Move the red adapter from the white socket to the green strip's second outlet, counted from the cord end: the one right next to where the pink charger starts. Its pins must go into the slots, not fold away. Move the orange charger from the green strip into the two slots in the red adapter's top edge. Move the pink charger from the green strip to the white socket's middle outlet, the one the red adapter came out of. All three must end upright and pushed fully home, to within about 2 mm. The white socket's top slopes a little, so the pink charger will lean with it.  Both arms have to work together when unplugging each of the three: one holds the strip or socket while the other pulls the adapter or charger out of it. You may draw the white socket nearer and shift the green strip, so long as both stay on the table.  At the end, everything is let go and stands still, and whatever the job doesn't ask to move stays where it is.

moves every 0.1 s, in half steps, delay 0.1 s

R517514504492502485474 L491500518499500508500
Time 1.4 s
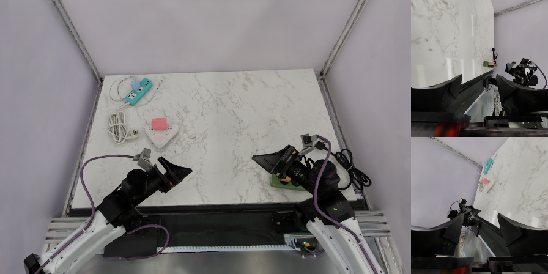C559 R539680340433510573543586527085 L477704336564534569547412499085

R531526505485504468474 L481500533498500516500
R550540509476508449481 L470498555498500529500
R555538502472502437500 L469478565503508534500
R558544497472498431500 L476460570509514535500
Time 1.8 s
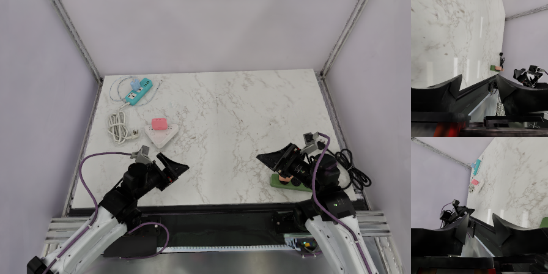C559 R546685343442530576558580513059 L470709343554548569558419510085

R564554494469498428500 L476458572514518536500
R566560494467498426500 L476462572514520538500
R574558497468502422500 L471464577514518538500
R581552502470504420500 L467466580512516541500
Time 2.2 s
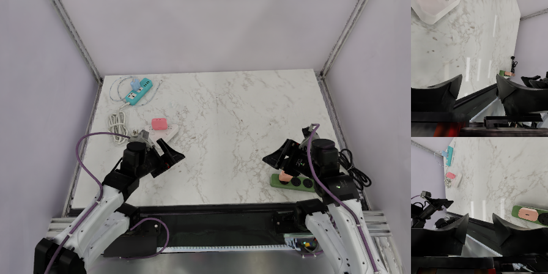C559 R554694343457560567580559498059 L465707355546559567573432510085

R584550506472504419500 L463472578510514541500
R588546507472506419500 L461476577509514543500
R591542511472508419500 L455476580509510545500
R580530510477508431500 L452478582507508547500
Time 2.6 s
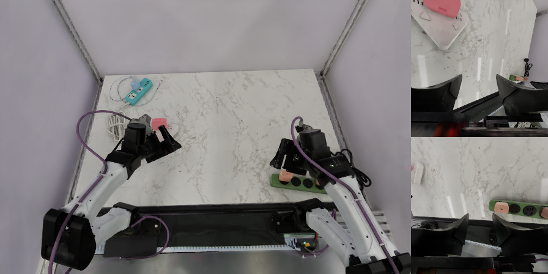C559 R563704344483583553596526489059 L460706366537568564585448506085

R570518510485506442500 L450482582505506548500
R552500508496504460500 L446482583505506548500
R535486507502502473500 L444482583503504548500
R521480507506500483500 L442482584503504548500
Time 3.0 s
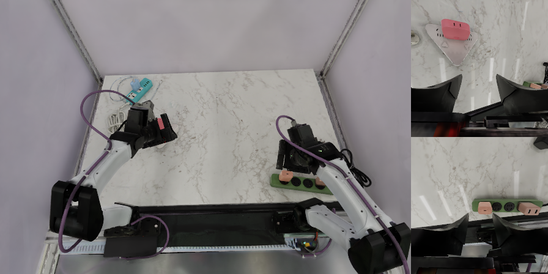C559 R570709344503589545599504485059 L454706378524574562594467504085

R515478506504498489500 L442482584503502550500
R511478506505498491500 L443482579503502548500
R509478507505498493500 L443482575503502548500
R507482507505498493500 L451480562502502540500
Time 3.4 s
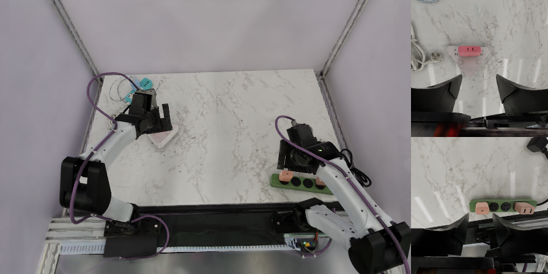C559 R572707345505588546599502485059 L448706390509578562599487502085

R506490501 L457480549503500532500
R504498497 L468480529503500522500
L476480516504500514500
L483480511503500508500
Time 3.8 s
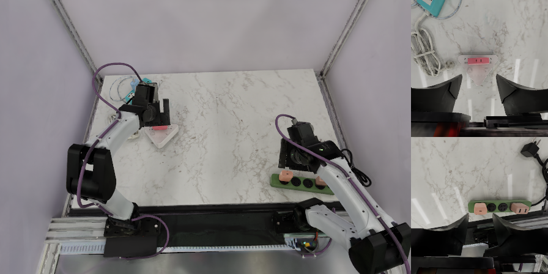C559 R573706345508588547599499485059 L444706395500579561600499501085

L487478510505500505500
L490478512505500503500
L492478511505498503500
L492480511
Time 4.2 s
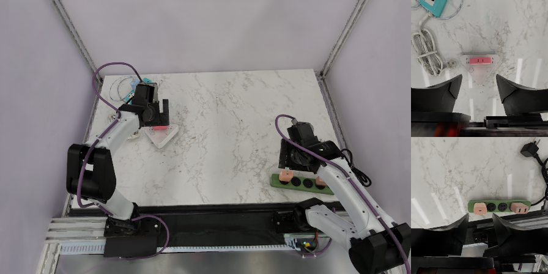C559 R573706345508588547599499486059 L443705395499579561600500501085

L495486507
L496496501
hold
hold
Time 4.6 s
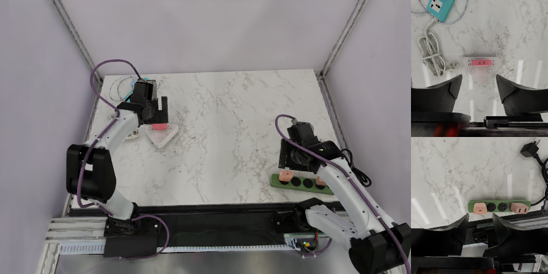C559 R573706345508588547599499486059 L442704396498578562600501502085

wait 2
L507520507
L512538512
L513558520
L514574524
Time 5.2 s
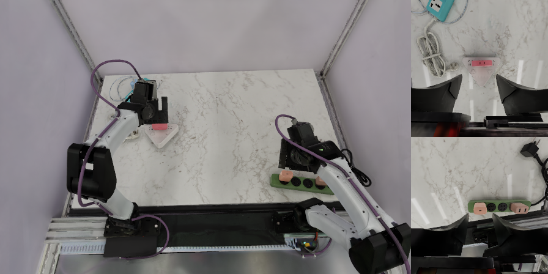C559 R573706345508588547599499486059 L443706398497578562600502502085

L509582523
L509580523
L508568527
L508556529506502497500
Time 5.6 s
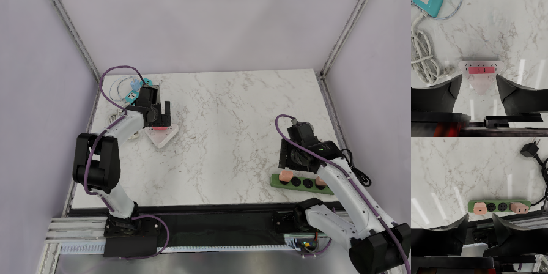C559 R573706345508588547599499486059 L443717401497580560600502502085

L507538521506502497500
L508524511
L507514503
L506514499
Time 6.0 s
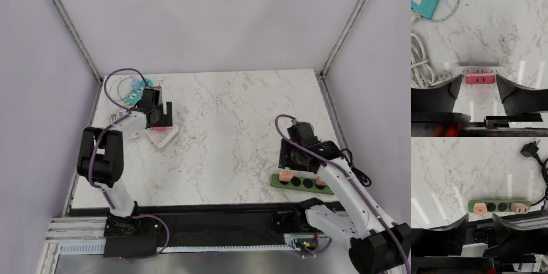C559 R573706345508588547599499486059 L444720404497578562600502502085

L505516495
L505516493
L503516493
L503510495
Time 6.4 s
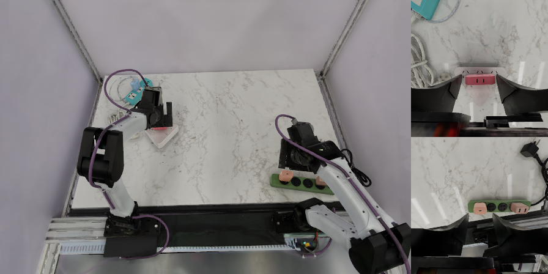C559 R573706345508588547599499486059 L444721403497578562600502502085

L504504499
hold
hold
hold
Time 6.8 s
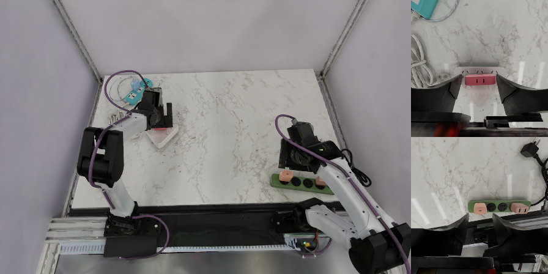C559 R572706345508588547599499486059 L444721404498578563600501502085

hold
hold
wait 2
L500500498500500500460
L500500498500500500460
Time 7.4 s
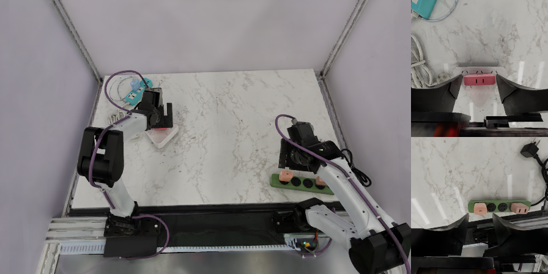C559 R572706345507588547599499486059 L444722403498578563600501502075

L500500498500500500460
L500500498500500500460
L498500498500500502460
L498500498500500502460
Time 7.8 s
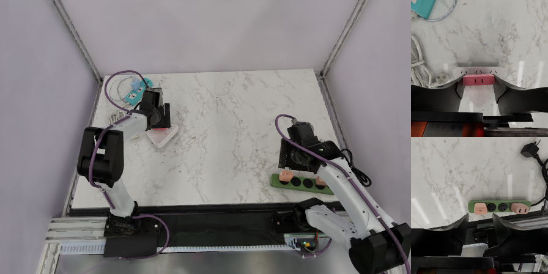C559 R572706345507588547599499486059 L444722403499578563600501501064

L515500490500496502490
L534500483500494500490
L556500471498490500490
L579500462498488498490
L592500454495484497490
